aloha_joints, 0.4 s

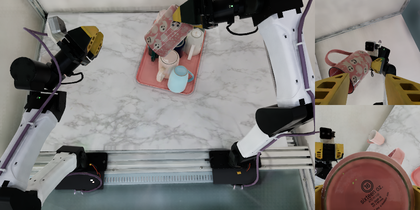R joints 16 103 121 -67 -58 9, 354 -66 385, 13 91 -40, 54 -40 -74, 85. L joints -4 60 41 38 44 -86, 308 156 390, 61 -76 24, -37 0 93, 37. Camera -34 7 810, 32 -1 -95, -2 -100 0
[-0.078, 1.039, 0.709, 0.657, 0.767, -1.498, 0.40, 0.271, 1.792, 2.119, -1.177, -1.008, 0.150, 0.91]

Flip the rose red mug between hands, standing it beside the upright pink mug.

[-0.217, 1.009, 0.649, 0.830, 0.770, -1.585, 0.41, 0.419, 1.556, 1.651, -0.388, -0.934, 1.034, 0.47]
